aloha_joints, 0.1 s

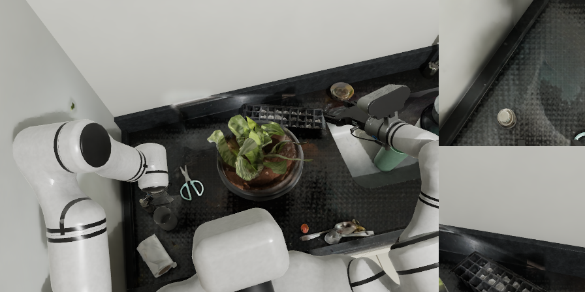R joints 7 111 -49 -115 -128 -85 152, 431 -326 246, 79 21 -57, 27 -96 2, 62. L joints -117 -77 34 -103 83 -27 -126, 349 221 128, 24 23 -94, 56 -83 -6, 52. Camera 1 1 960, 49 1 -87, -18 -98 -11
[-2.038, -1.339, 0.591, -1.806, 1.452, -0.465, -2.198, 0.84, 0.118, 1.942, -0.863, -2.000, -2.238, -1.481, 2.656, 1.00]

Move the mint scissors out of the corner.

[-1.914, -1.280, 0.430, -1.672, 1.222, -0.560, -1.791, 0.83, 0.118, 1.942, -0.863, -2.000, -2.238, -1.481, 2.656, 1.00]
